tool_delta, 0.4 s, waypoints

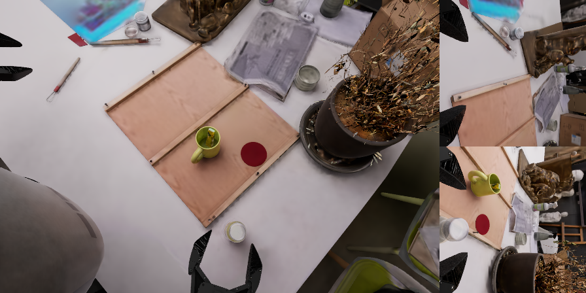R 29 579 -9, 27 38 89, 95 4 -30, 92. L -527 544 453, 68 60 42, 51 2 -86, 92. Camera 797, 0 94 33, 100 0 0

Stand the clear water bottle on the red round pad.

R481510462502488494499
